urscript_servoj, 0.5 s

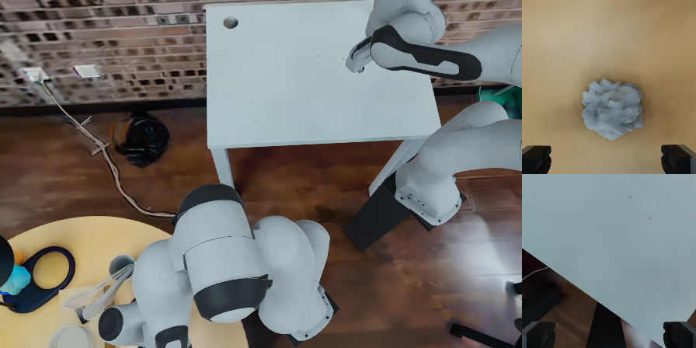R joints -1 -38 0 -158 0 119 44, 326 -281 307, -3 0 -100, 1 -100 0, 78. L joints 31 12 36 -155 -4 153 72, 117 613 67, -17 -15 -97, 68 -73 0, 78. Camera -44 406 1293, 28 -22 -94, -61 -79 0
servoj([-0.0116, -0.6551, -0.0074, -2.7637, -0.0064, 2.0802, 0.7657]) # right
rq_move(1) # right
servoj([0.5349, 0.2140, 0.6224, -2.7078, -0.0625, 2.6725, 1.2545]) # left
rq_move(0) # left

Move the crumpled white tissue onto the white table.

servoj([0.5952, 0.3238, 0.5148, -2.6802, -0.1948, 2.7403, 1.3216]) # left
